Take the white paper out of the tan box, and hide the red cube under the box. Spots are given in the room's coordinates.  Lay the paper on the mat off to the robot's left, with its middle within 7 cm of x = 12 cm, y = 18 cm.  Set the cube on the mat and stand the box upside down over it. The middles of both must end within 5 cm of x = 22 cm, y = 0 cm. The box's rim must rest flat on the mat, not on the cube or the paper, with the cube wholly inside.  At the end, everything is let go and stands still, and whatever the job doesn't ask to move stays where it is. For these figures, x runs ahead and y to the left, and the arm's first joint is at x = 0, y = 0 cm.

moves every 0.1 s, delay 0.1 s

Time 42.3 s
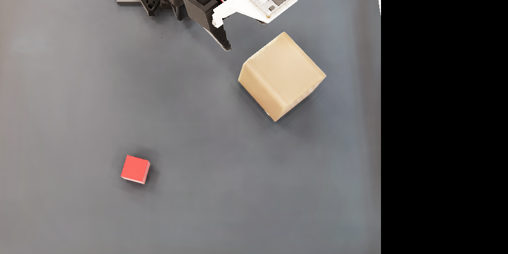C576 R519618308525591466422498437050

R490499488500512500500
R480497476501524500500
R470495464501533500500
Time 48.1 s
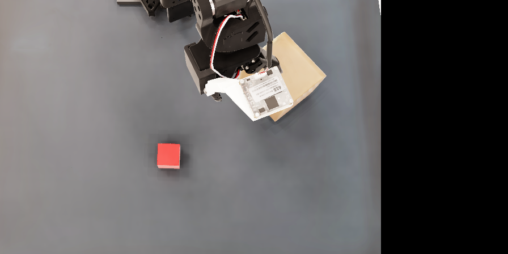C576 R517618291508597478409499459078

R522499518501486500521
R511499510501493500513
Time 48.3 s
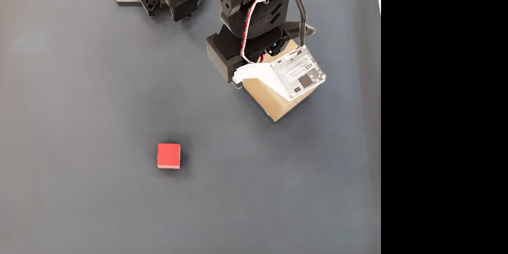C576 R523618296511598481415499447099

R502498503
hold
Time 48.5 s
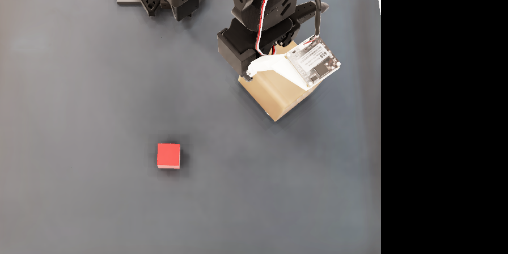C576 R525618297511598482418499443106

hold
hold
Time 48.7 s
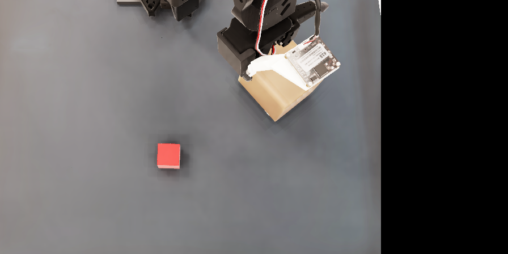C576 R525618297511598482418499443106

hold
hold
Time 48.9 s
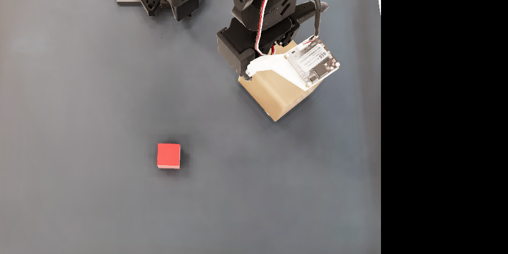C576 R525618297511598482417499444106

hold
hold
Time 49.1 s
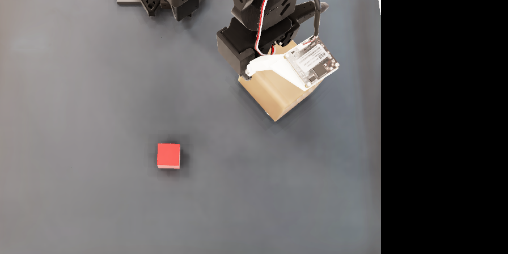C576 R525618298511598483417499444106

R508509492508500506500
R516518484516499512500
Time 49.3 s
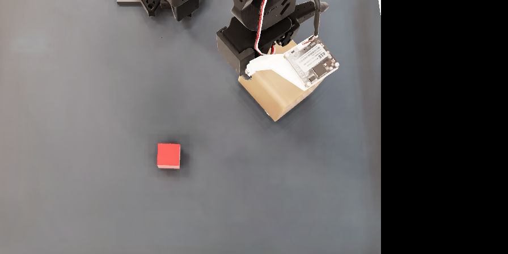C576 R525618297510598484417499444106

R515527487519498514500
R512529493517498513500
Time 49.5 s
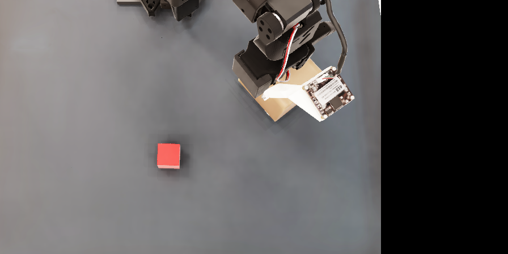C576 R528622294501600497417499444106

R511522501511495508500
R512512506504493503500
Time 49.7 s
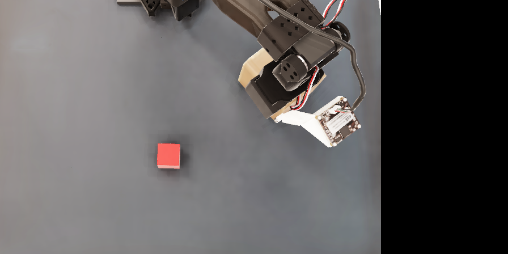C576 R530627293493600506418498443106

R507505505501495501460
R502503502501498501460
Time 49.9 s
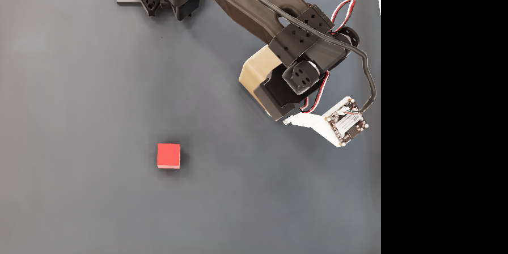C576 R532629293491599509420498440106

R501503502501499501460
R501503502501499501472
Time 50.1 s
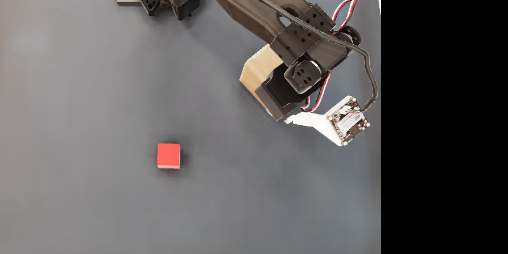C576 R533629294491599509421498439080

R501503502501499501472
R501503502501499501472
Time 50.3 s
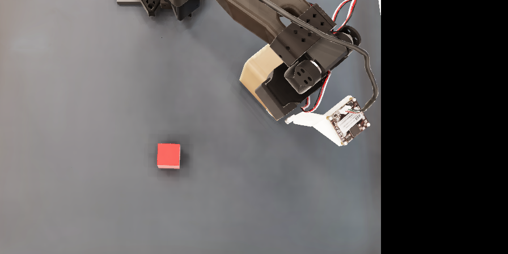C576 R533629294491599509421498439080

R501503501
R501502501
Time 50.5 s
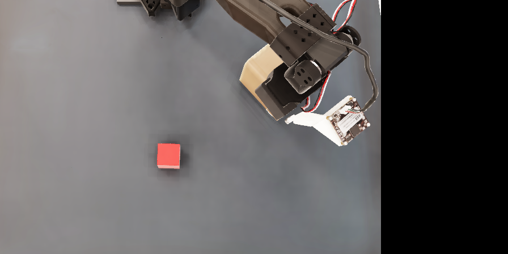C576 R533629294491599509421498439080

R500502501
R500502501
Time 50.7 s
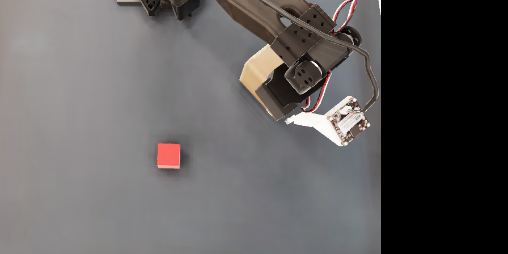C576 R533629294491599509421498439080

hold
R507490498495497496490
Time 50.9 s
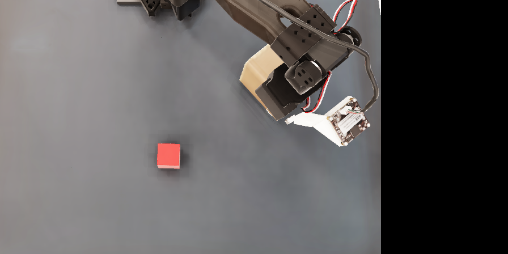C576 R533629293491599509421498439080

R513479496490494491490
R527482491488490487490
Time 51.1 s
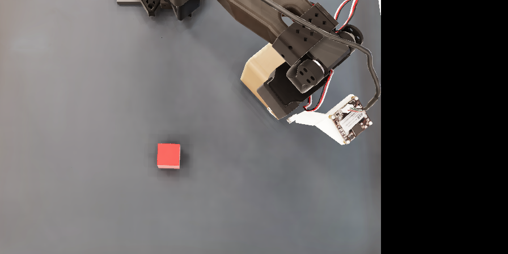C576 R533629294491599509421498438080

R538486483486489484490
R532490485488491487490
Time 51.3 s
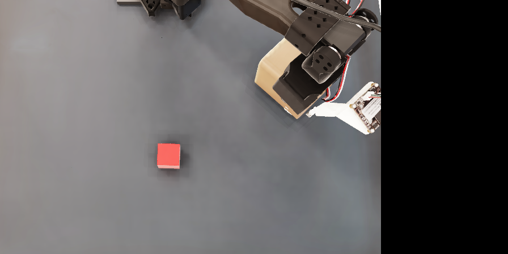C576 R540626293499600500427499431080

R522491489490494489490
R513490490490496489490
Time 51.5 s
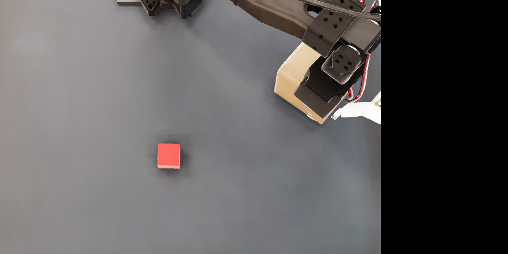C576 R546626291504600495432499427080

R508490493490498490490
R502490496491500491490
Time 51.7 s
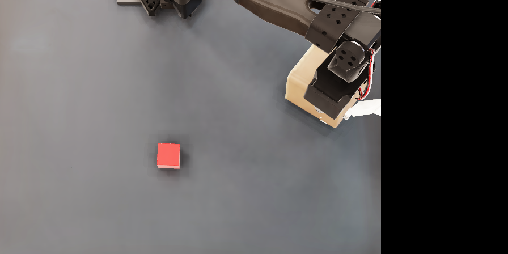C576 R549626290510599490434499425079

R499490497491500491490
R497490498491500491490
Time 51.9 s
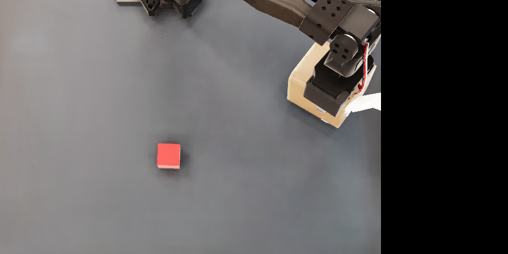C576 R550625290515598486434499425079

R496490498491500491490
R497490498491501490490
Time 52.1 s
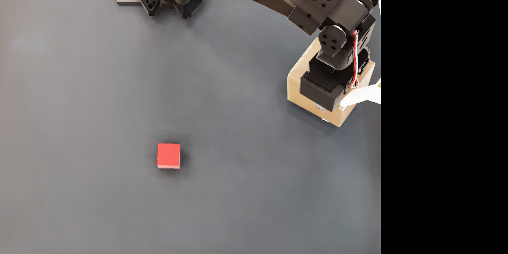C576 R549625290521596481435499424079

R497490498490501489490
R497490498490501489490
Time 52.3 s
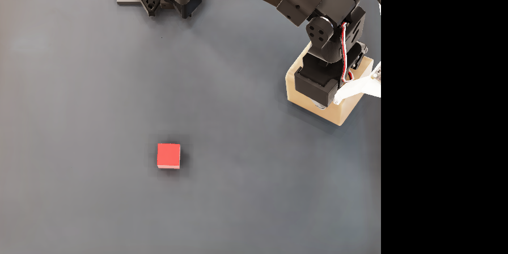C576 R549624291528593475435499424078

R497490499491501489490
R497492498494501493490
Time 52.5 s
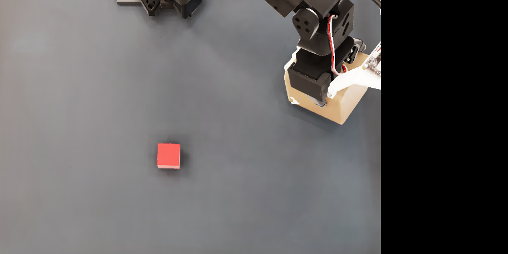C576 R549623291534589469435499424078

R498494497497501497490
R499493496498501498490
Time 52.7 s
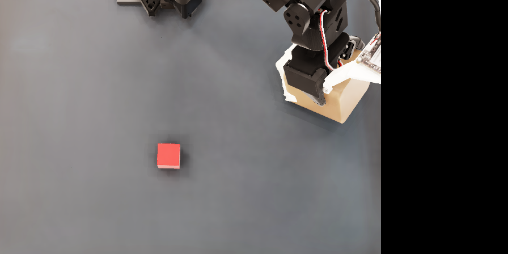C576 R548623291536587468435499424078

R499493496497501498490
R498494496498501498490
R499493496498501498490
R499494496498501498490
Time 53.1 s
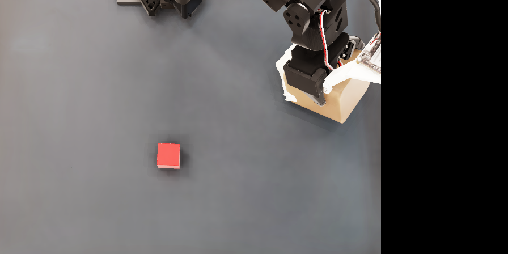C576 R548623291536587468435499424078

R499496497
R500497499
